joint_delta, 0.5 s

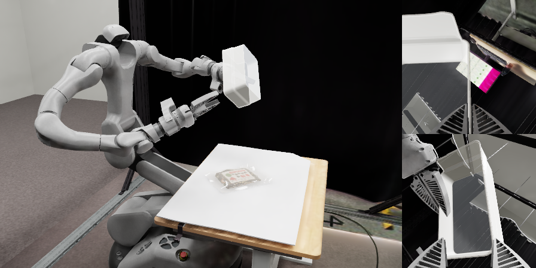R joints -108 -57 -11 -123 -11 25 -25, 485 -94 385, 72 56 41, 15 -70 70, 56. L joints 72 70 17 -140 71 -1 -27, 602 62 427, 85 -53 -7, 39 70 -59, 4. Camera 896 -1407 737, -32 88 -34, 94 34 0

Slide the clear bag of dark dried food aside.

R491430497478705441647527 L564437559658765626754496
